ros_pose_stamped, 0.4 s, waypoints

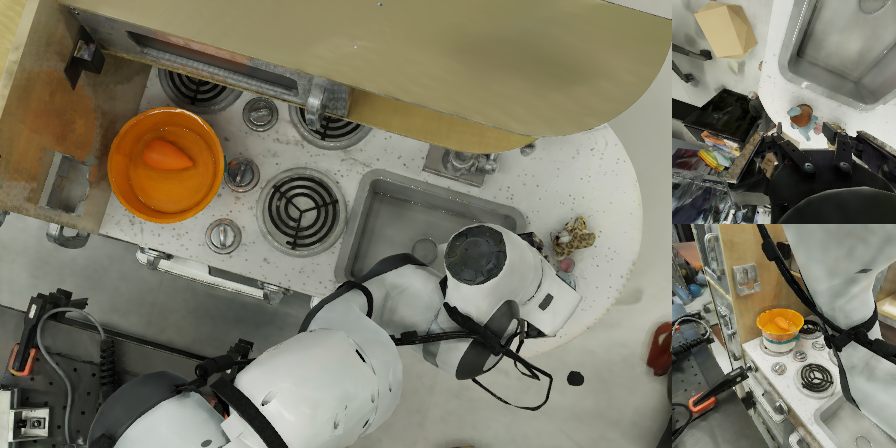R 572 -501 49, 0 -44 -90, 91 37 -17, 71. Camera 482 -217 1335, 7 2 -100, 31 -95 0
pose: {position: {x: 0.5716, y: -0.5005, z: 0.0485}, orientation: {x: 0.530, y: 0.818, z: -0.186, w: 0.123}}
gripper: {position: 0.0712}

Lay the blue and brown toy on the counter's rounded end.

pose: {position: {x: 0.5553, y: -0.4423, z: 0.1248}, orientation: {x: 0.534, y: 0.818, z: -0.181, w: 0.117}}
gripper: {position: 0.0717}
